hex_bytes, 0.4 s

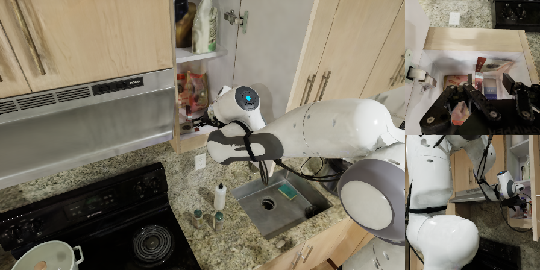R 6 558 794, -34 68 65, -88 2 -48, 58. Camera 1282, 1 61 79, 100 -1 0

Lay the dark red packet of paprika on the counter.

7727F78528067DA7FE55A
